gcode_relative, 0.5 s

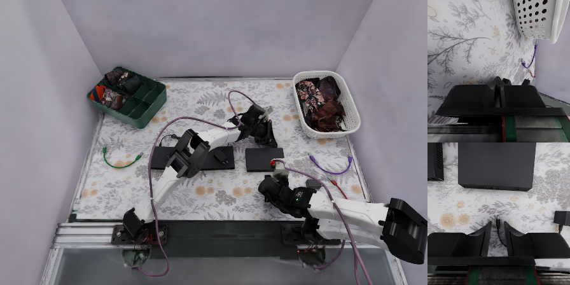R 164 -184 19, 71 5 -70, 7 -100 0, 30. L 374 -224 15, 15 -79 -59, -34 -60 73, 0. Camera -188 19 950, 52 2 -85, 0 -100 -2

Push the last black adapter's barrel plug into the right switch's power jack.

T1 G91 G1 X0.0 Y0.0 Z0.0 A0.0 B0.0 C0.0 S30.0
T2 G91 G1 X-0.7 Y-0.7 Z0.2
